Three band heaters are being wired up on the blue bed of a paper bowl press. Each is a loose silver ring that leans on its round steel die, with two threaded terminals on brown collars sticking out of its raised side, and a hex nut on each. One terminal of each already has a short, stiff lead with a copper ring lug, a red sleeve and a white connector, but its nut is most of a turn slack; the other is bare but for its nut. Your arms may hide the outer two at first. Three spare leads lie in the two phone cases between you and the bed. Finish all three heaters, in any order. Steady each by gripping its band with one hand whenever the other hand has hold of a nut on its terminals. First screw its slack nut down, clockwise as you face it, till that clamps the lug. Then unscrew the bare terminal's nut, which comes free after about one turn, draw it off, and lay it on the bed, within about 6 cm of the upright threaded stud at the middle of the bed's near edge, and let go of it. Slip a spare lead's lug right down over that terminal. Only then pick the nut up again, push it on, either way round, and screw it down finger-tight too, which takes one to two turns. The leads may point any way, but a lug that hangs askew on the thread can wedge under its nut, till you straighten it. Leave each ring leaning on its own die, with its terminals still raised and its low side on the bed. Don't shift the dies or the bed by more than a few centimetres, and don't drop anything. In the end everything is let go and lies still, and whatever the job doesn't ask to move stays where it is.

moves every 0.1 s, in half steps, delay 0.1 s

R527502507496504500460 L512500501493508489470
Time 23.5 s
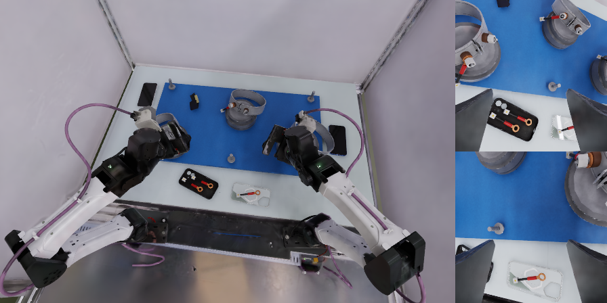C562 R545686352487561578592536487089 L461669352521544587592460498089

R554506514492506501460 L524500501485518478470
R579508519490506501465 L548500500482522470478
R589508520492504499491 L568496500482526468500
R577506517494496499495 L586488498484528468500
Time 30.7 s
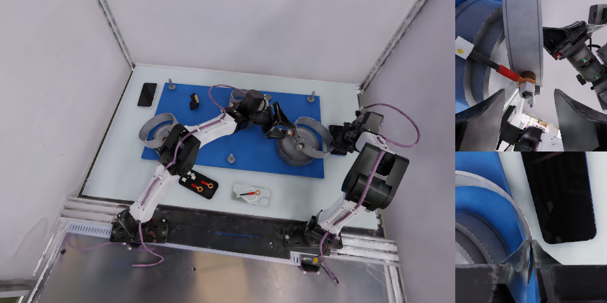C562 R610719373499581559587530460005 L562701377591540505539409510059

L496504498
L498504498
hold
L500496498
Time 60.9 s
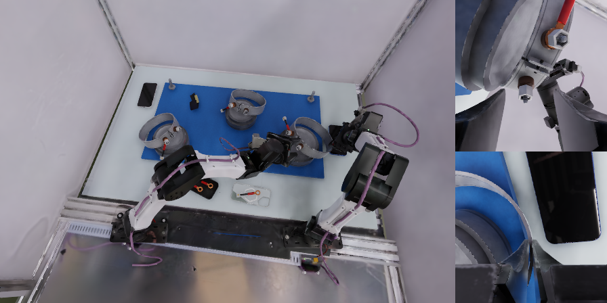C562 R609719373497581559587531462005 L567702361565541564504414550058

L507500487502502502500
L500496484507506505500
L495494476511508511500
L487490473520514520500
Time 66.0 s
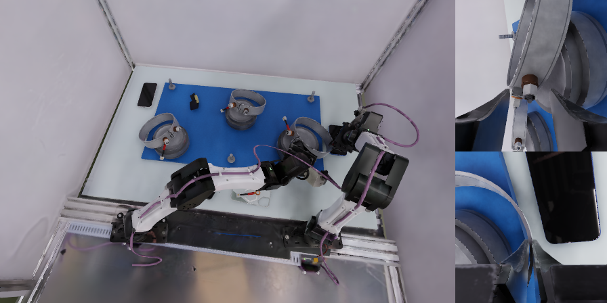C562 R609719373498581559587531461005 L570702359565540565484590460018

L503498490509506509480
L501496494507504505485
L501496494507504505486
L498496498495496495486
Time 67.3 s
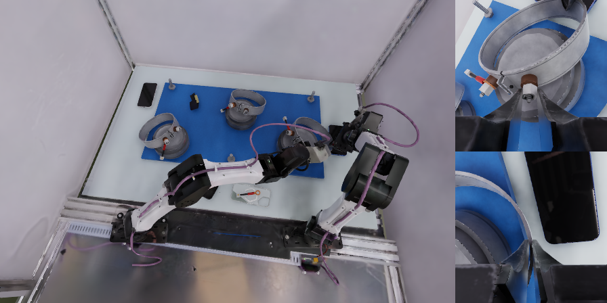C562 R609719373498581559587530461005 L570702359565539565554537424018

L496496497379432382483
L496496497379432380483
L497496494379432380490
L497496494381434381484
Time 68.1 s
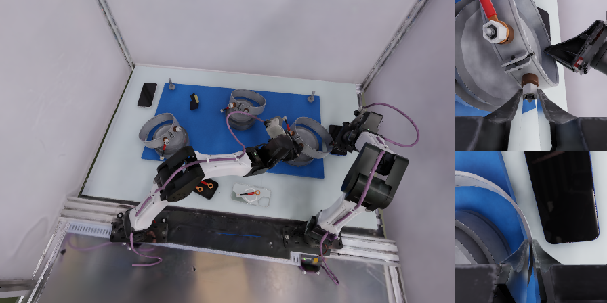C562 R609719373498581559587530461005 L569702360564540566554416498018

L488496503443472444483
L490494497461482462483
L489494493475490477483
L487492491484494486490
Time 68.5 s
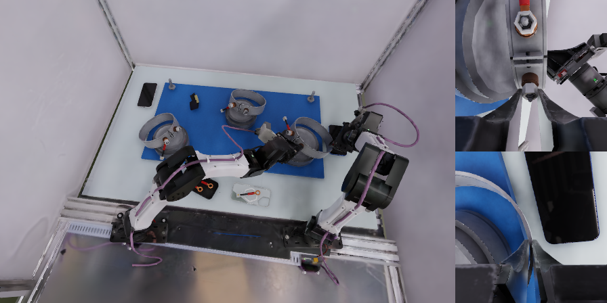C562 R609719373498581559587530461005 L569702360565540565540410516018

L485492492489496491490
L485492492489498493490
L485492492491498495490
L485492492492498497490
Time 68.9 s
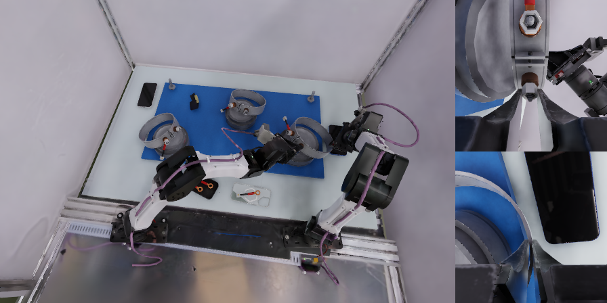C562 R609719373498581559587530461005 L569702360565539565537409518017

L485492492492498497490
L485492492492498499490
L487492491494500499490
L489492493
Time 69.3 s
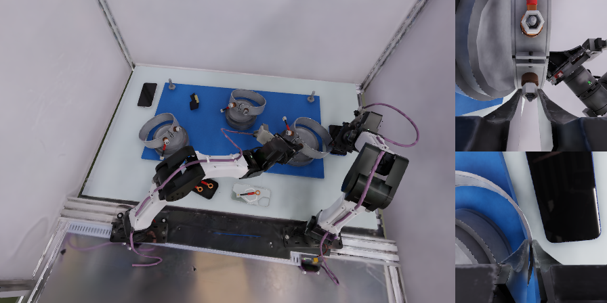C562 R609719373497581559587531461005 L569702360565539565536409520017

L489492493
L489492493
L489492493
L489492493
L489492493
L489492493
L489492493
L489492493
L489492493
R502500502 L489492493496500500540
R502500502 L489492493496500500540
R504500502 L489492493498500500537
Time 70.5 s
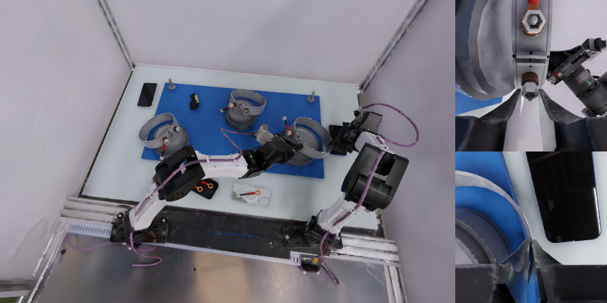C562 R609719373497581558587531461005 L568702359566540564535409521054

L491496495
L491508495505502509500
L491516493510504515500
L487510490521510526500
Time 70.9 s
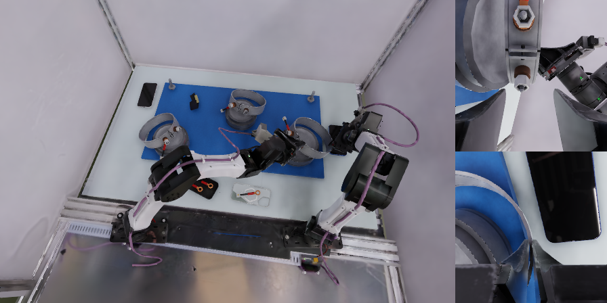C562 R609719373497581558587531461005 L567699358566540564536409520057

L484502484532516532500
L488500487553528552500
L493500493571538570500
L500508496585544585500
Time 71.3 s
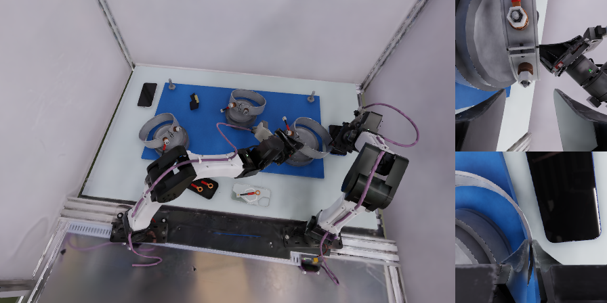C562 R609719373497581558587531461005 L564699357566540563551414501057

L504506500591550590500
L506502501596550591500
L503508506598550595500
L503516506585542585500
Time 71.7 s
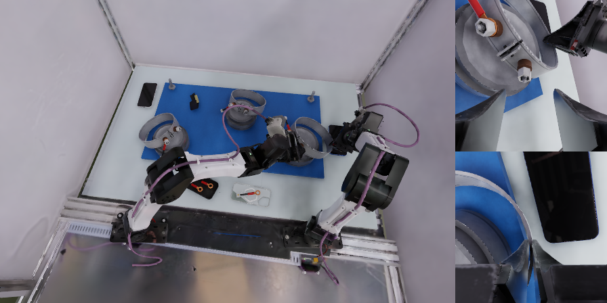C562 R609719372498581559587531461005 L565696356567539563572447456057

L505522505571534572500
L507532509560526561500
L508540513553522558500
L512548519547520553500
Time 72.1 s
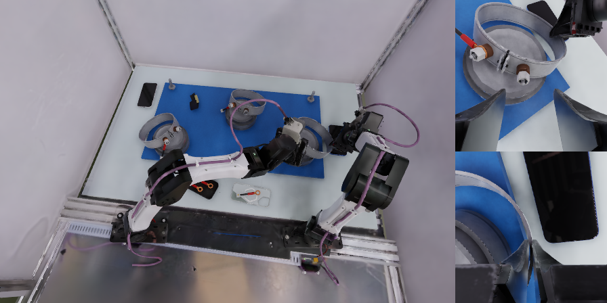C562 R609719372498581559587531461005 L566692355568537563572483433057

L517554520542518549500
L512552517531512539500
L512550519524506529500
L510546519515502522500
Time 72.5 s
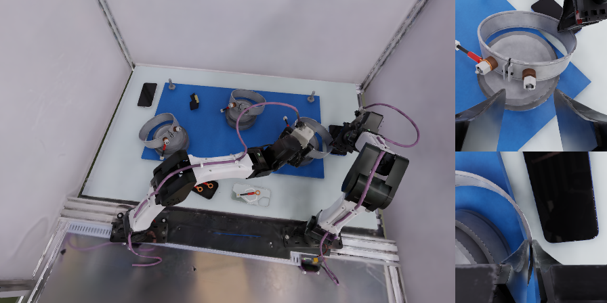C562 R609719372498581559587531461005 L567695357567539563567506426057

L513542521512500517500
L515542520508498513500
L516544518507498511500
L516544516505498509500
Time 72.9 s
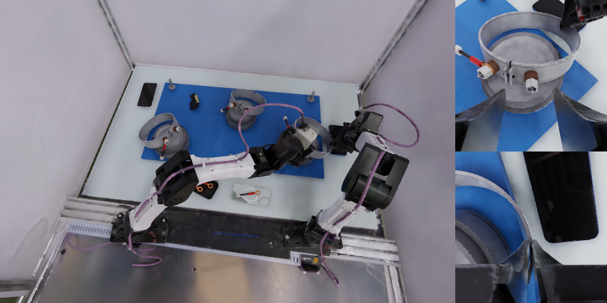C562 R609719372498581559587531461005 L568695358567538563566509425057

L512544515505498509500
L510542513503498510500
L507538511503498508500
L507538511503496508500
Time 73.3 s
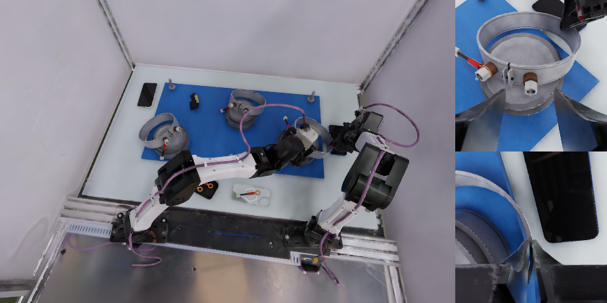C562 R609719372498581559587531461005 L569696358567539563565510425057

L507540511503496508500
L507538511503498508500
L503528508503498506500
L500510504
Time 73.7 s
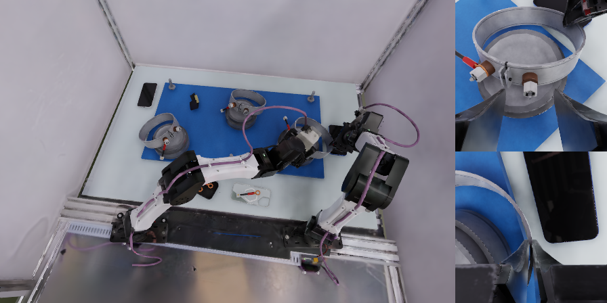C562 R609719372498581559587530461005 L569702359565541564565513425057

L500490502
L502486502
L502486500
L504486500
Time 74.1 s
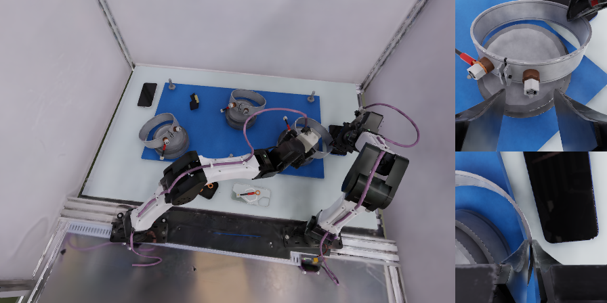C562 R609719372498581559587530461005 L569702359564541565566514426057

L504488500
L504488500
L502490500
L502492500
L502492498
